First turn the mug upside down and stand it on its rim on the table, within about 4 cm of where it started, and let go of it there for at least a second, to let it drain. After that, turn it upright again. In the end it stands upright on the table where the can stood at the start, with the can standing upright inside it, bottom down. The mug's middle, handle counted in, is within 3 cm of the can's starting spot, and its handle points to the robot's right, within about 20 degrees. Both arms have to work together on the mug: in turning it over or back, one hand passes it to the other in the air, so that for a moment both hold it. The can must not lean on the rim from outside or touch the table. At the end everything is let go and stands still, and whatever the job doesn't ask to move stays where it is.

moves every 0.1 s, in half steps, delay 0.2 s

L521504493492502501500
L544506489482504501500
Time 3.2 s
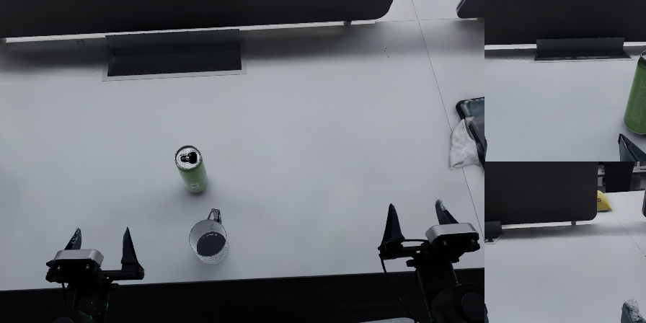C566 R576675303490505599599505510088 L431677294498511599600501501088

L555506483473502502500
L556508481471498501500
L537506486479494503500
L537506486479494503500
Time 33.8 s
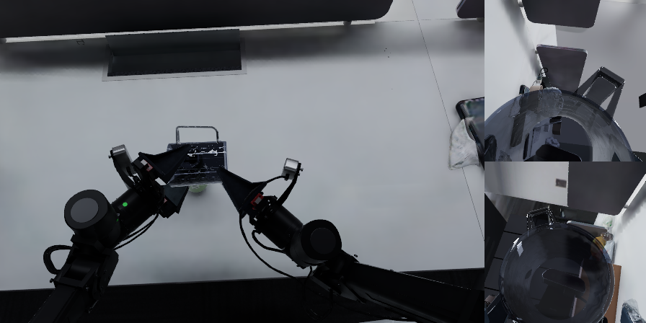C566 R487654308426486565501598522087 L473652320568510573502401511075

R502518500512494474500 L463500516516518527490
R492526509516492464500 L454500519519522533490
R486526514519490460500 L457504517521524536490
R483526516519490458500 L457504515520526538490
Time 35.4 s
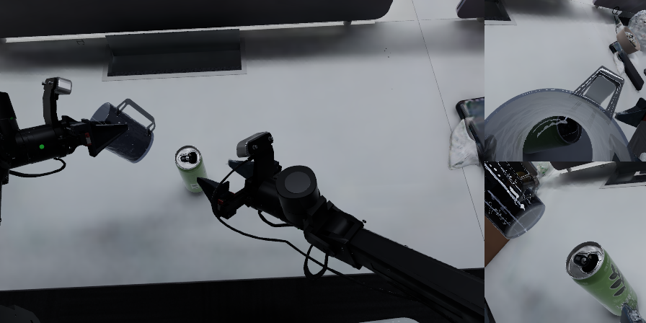C566 R483667316419531550559551563087 L439653337575544548565440454075

R489532518519492458500 L492568497519524531490
R489530518517492458500 L496572497519524531490
R491530521517492456500 L496572499519524531490
R496522514511494471500 L498542500513516520490
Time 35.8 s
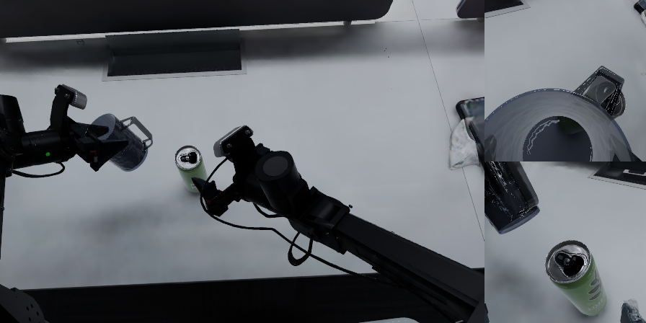C566 R480671320426545550564528571087 L436665337570556544569462438075

R498522510510496475500 L498538498512514516490
R496520512510496473500 L500540498512514516490
R494518511512496474500 L499544496511514518490
R499516506507496483500 L500526498507510509490
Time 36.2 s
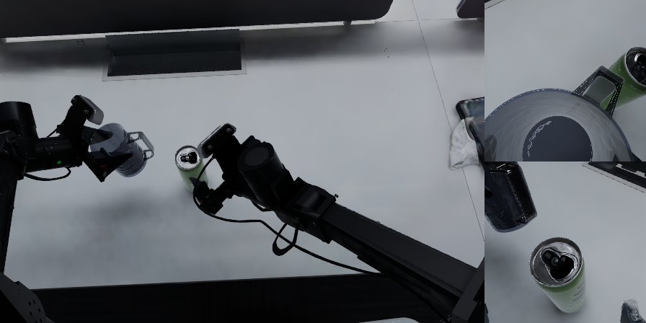C566 R479674323432554550564510576087 L435675337565563543567479429075

R501512504504500490500 L502520498505508507490
R502508502 L503520496505508507490
R502506502 L503522494505508507490
R500506502 L503520494503506507490
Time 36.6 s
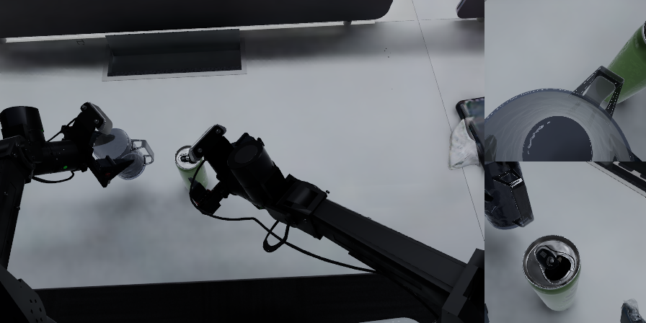C566 R478675324436557551563501578087 L434681337561566543564489424075

R502506502 L503518496503506505490
R500504500 L503516496503506505490
L503516494503506505490
L505516495501506504490
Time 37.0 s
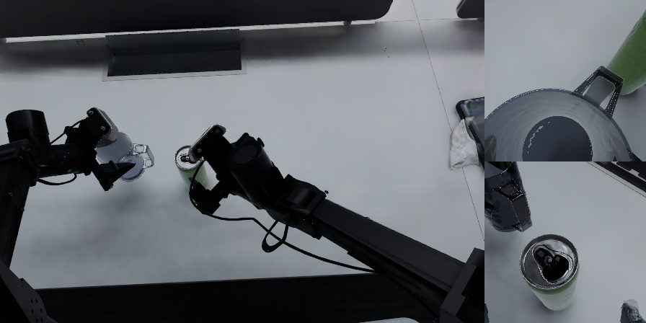C566 R478676324437558552563500577087 L434684337559569543562496422075

L505508495
L505504495
L505502493
L505502493
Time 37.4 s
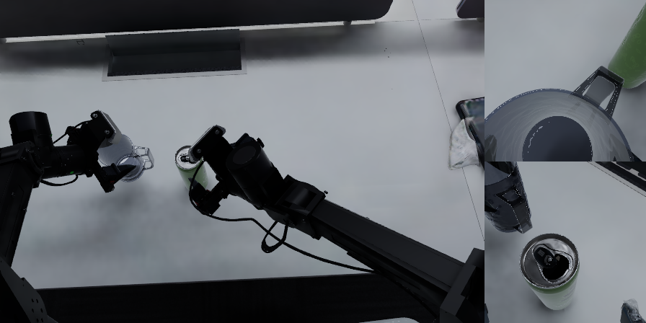C566 R478676324437558552564500577087 L434686337557570543560500420075

L505502495
L505502495
L505502493
L505500495
L505498497
L504498499
hold
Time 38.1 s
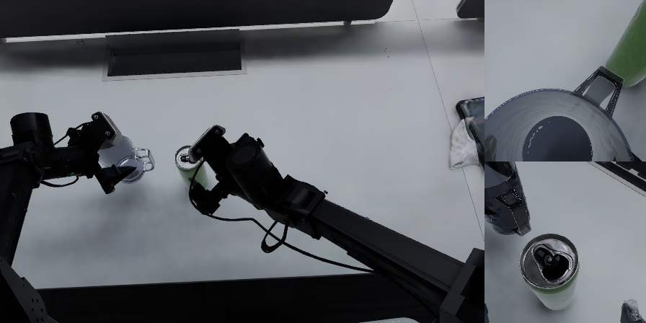C566 R478676324437558552564500577087 L434687337558570542560499420075

hold
hold
R491508505
R483514507500498500500
R471528518
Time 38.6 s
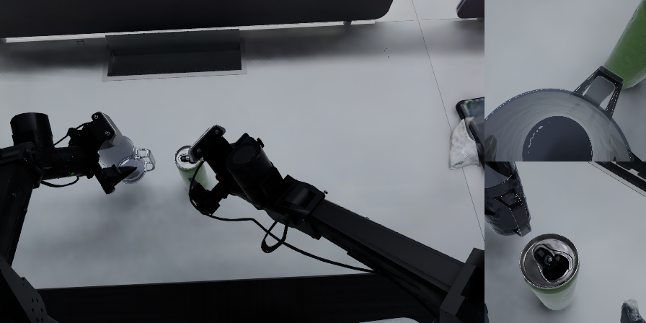C566 R478676324437558552564500577087 L435687337558570542560498420075

R464534524
R468530521
R473522518
R475512516
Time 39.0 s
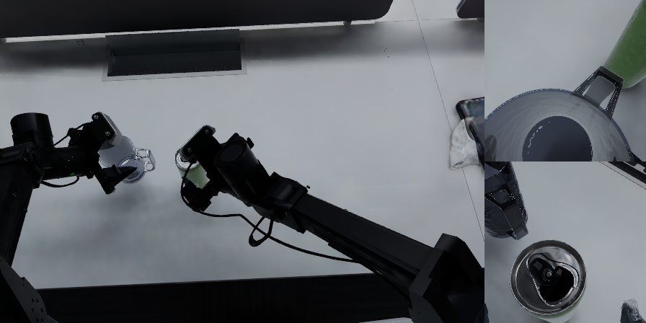C566 R473683327438559551563500577087 L435687337558570542560498420075

R479512515
R484512512
R486508510
R489506508
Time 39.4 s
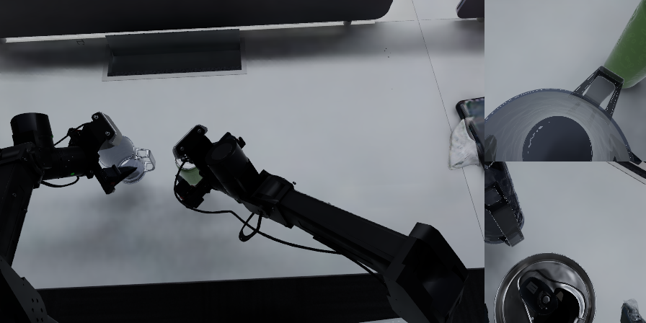C566 R469687330438559551563500577087 L435687336558570542560498420075

R489504508
R489506508
R489506508
R493504507
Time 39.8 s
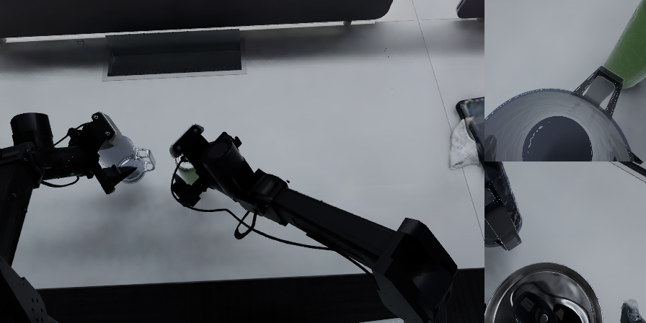C566 R468689332438559551563500577087 L435687337558570542560498420075

R495498503
R498494502
R498494502
R498496502
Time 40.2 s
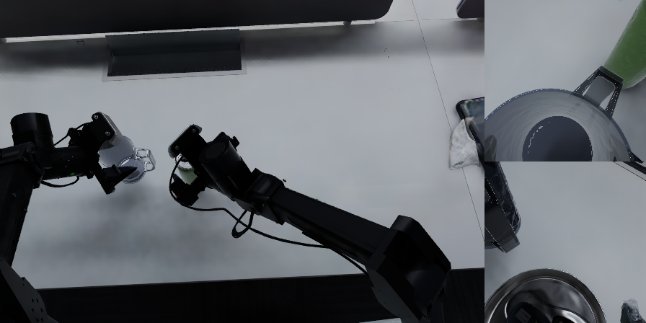C566 R467691332438559551563500577087 L435687337558570542560498420075

R498496502500498502460
R500496502500498502460
R500498500500498500460
R502500502500500500460
R502500502500500500460
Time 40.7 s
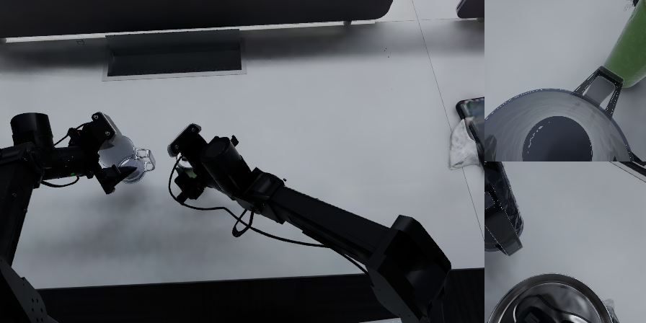C566 R466690332436558551562500578057 L435687337558570542560498420075

R502500500500500500460
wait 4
R507480505
R516458511
R533440524 L518504499
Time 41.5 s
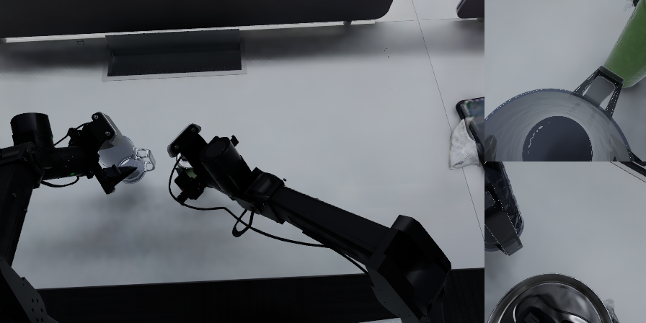C566 R466690332436558550562500578057 L435687337558570542560498420075

R537422532 L537510498
R531420531507500507490 L539510498
R532428529505500507490 L545512499
R532432527503496505490 L555516499
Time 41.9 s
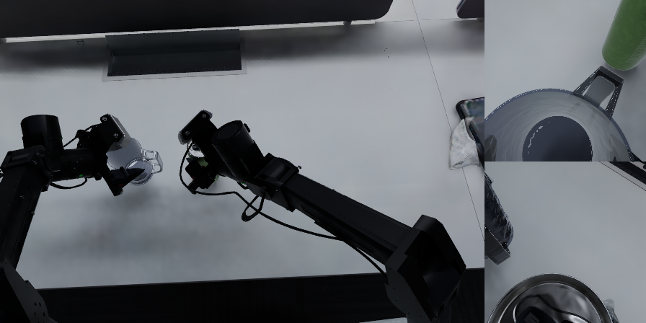C566 R474684337439561550563500577057 L440688336560569541558497419075

R534432528503496505490 L563518500
R536428530505498505490 L561518502
R534430530505498507490 L556518503502494502490
R527434523505496507490 L552516502
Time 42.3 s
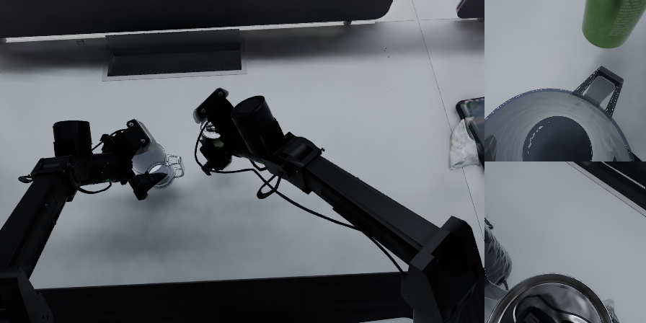C566 R481675343439561550564500577057 L452691334560569540558497418075

R518446515505496505490 L534510505502496502490
R513450510505496505490 L523508508501496504490
R511452510503496505490 L521512507501496504490
R510452512505498507490 L519516505501496504490
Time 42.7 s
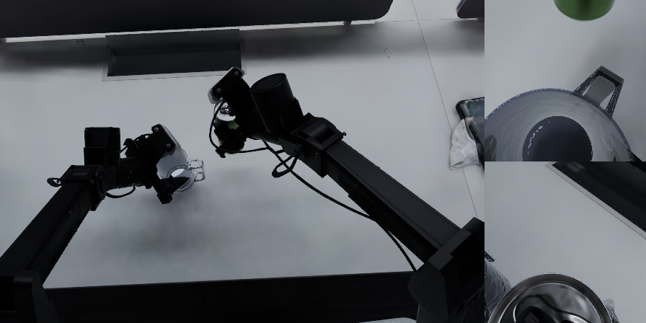C566 R488669348439561550564500577057 L462694333560569540558497418075

R508458511505498507490 L515516505
R505464507503498505490 L509514506501494504490
R499464504505498505490 L505512507501496504490
R494472501505496505490 L499514506
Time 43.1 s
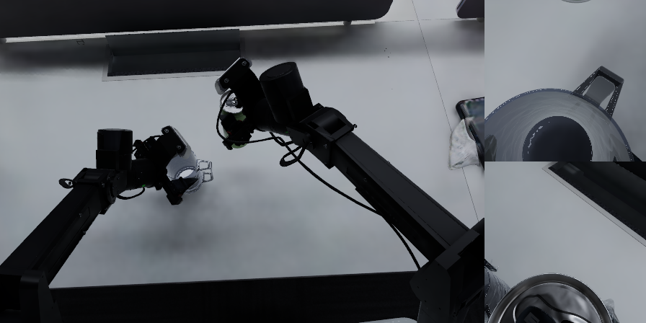C566 R491665350439561550564501577057 L467695333560569540558497419075

R494478499505496505490 L497518508
R494476501505498507490 L497522506
R494476501505498507490 L497520506
R492476501505498507490 L495512507
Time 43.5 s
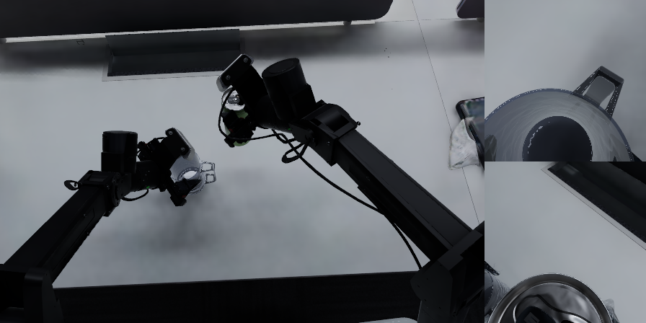C566 R491664350439561550563500577057 L468697333560569541558498419075

R494478501503498505490 L495508507
R496482501 L495506507501496504514
R498490500 L495506507501496504513
L493506507499496504511
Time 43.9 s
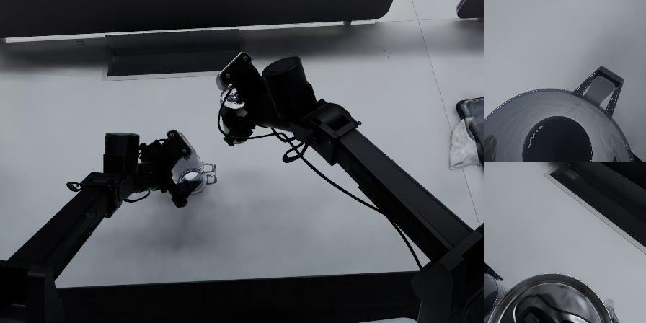C566 R491662350437559550563501578057 L469698333560569541558498419075

L491508505
L493506503
L496504501
L498502502
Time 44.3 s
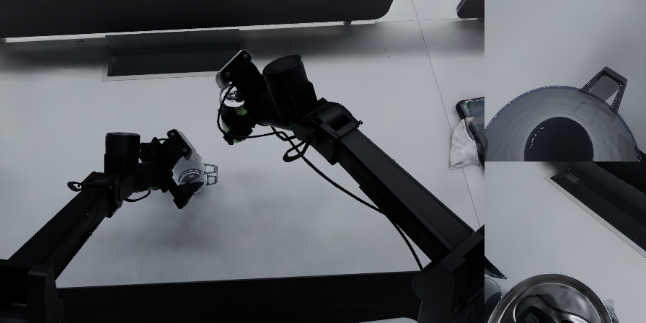C566 R490661350437559550563501578057 L468699334559570541559498419087

hold
hold
hold
hold
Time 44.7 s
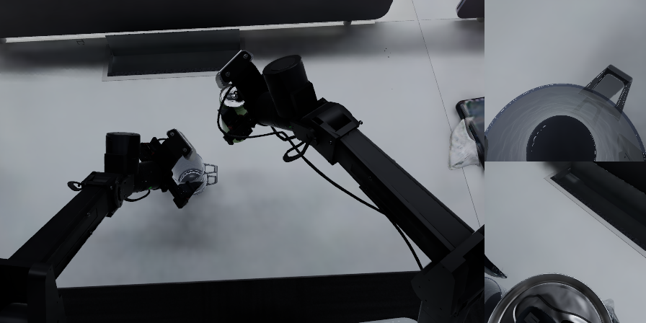C566 R490661350437559550563501578057 L468699334558570542560499420087

L484482489
L469462477
R489500492 L459446467503502496500
R478500486 L457444463505504495500
R472500483 L464456462503504494500
R463500478 L462464457506504489500
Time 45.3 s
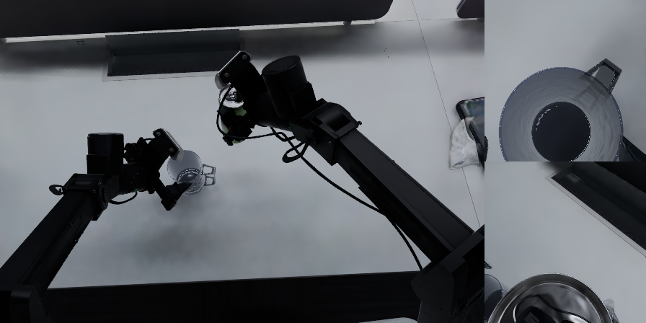C566 R489661349436559550562501578057 L461692330557570543561499421087

R454500474 L457468453511504484500
R450500474 L456470456511504484500
R448502473 L458470459513506482500
R449506478502504500490 L458474457515506480500
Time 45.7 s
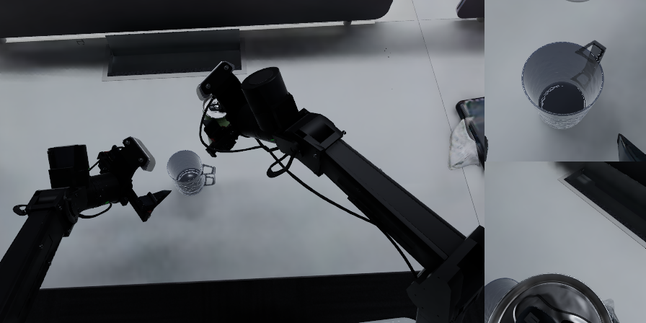C566 R481660343436559549561500579057 L452685323561564547562498421087

R451506478 L460476457515506480500
R467504489 L480482470512506486500
R474502496 L486484473510506487500
R476500496 L484484475510504489500
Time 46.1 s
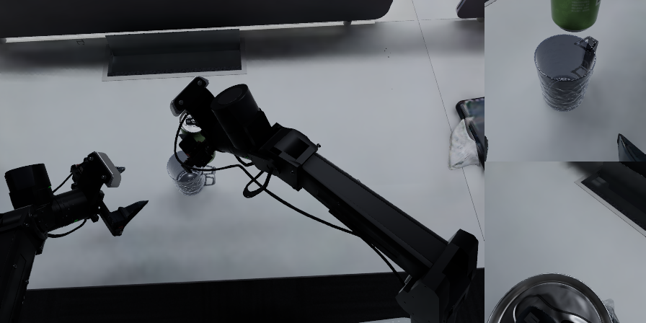C566 R472661337435559548560500580057 L442681317567553551561498421087

R476502496 L481484477508504489500
R477504492 L489486480508504489500
R484504497 L493488483506504491500
R488504500 L494490485506504491500
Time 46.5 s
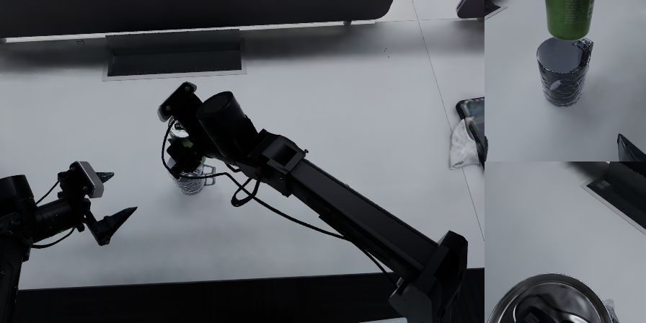C566 R467660334435558549560500580057 L438679313570547553561499421087

R488504500500502498490 L496490487506504491500
R488506498 L496488489506504491500
R488508498 L494488489505504493500
R490508498 L496490489505502493500
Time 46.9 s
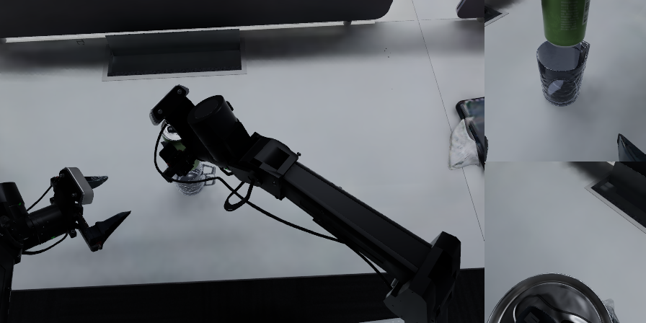C566 R464660333435558549560500580057 L435677311572544554560498420087

R493508503 L501492492505502495500
R499506506 L505494497503502494500
R501504508 L507496495
R501504506 L507494495
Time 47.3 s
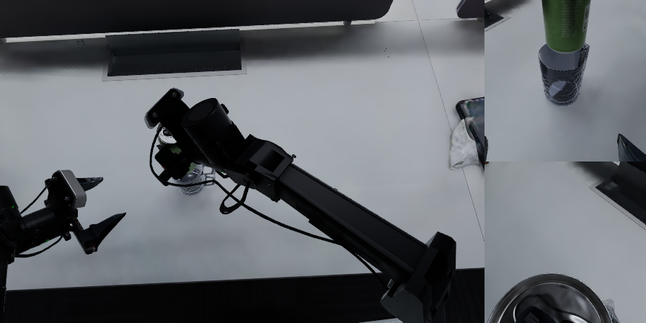C566 R463660332435558548559500580057 L434677310573542554560499420087

R501506506 L507496497
R499506504 L505496497
R499502504
hold
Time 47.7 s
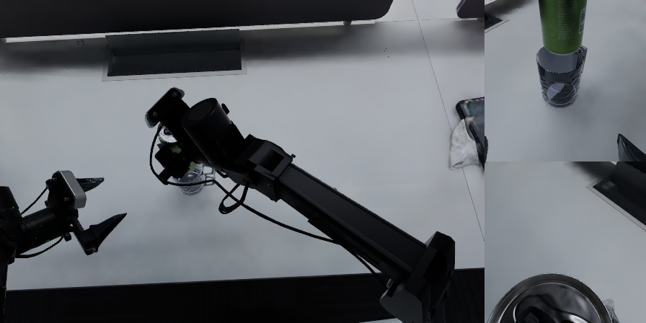C566 R463661332436559549561500580057 L434676309574540554560498420087

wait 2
R496500499
R492504501
R490520498
R494536499
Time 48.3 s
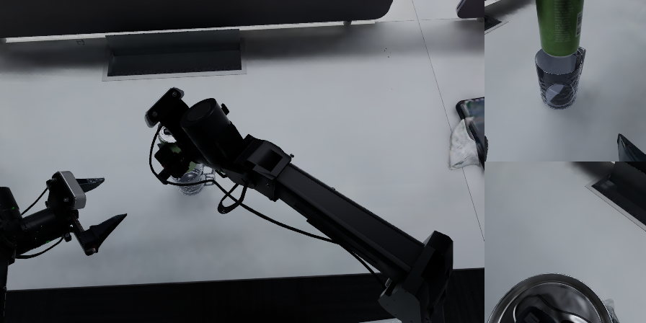C566 R463661333436559550561499579057 L435676309574540554560498420087

R496560499
R500572500
R500566502
R497538504
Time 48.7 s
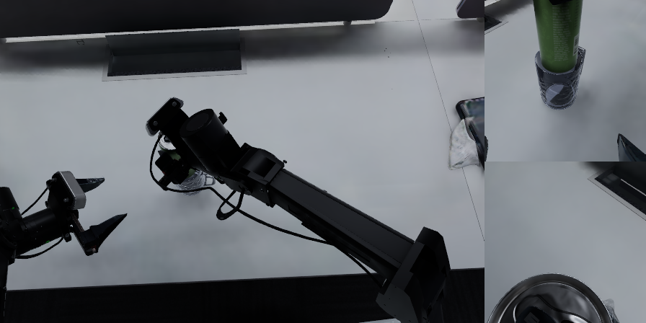C566 R462670332436559549561500579057 L435676309574540554560498420087

R497530504
R500532502
R502538502
R502534502
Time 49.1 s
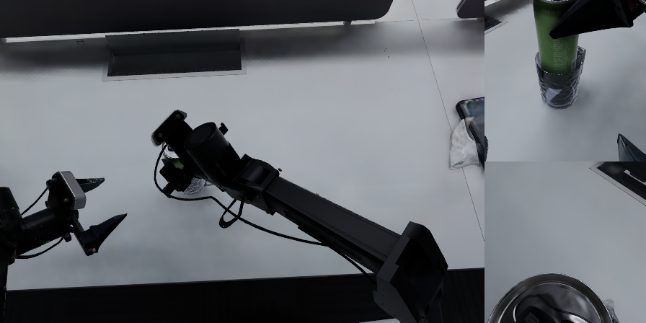C566 R461678332436558550561500579057 L435676309574540554560498420087

R502526502
R500520500
R500520500
R500520500
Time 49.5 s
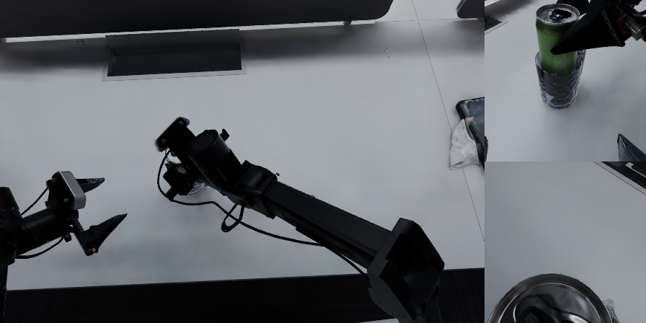C566 R462684332436558550561499579057 L435676309574540554560498420087

R500520498
R502520498
R502516500
R500510500
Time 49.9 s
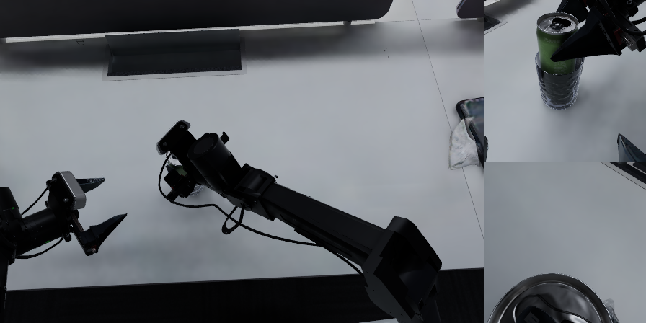C566 R462687332436558550561499579057 L435676309574540554560498420087

R500504500
R500504498
R500504498
R500504498
R502504498
hold
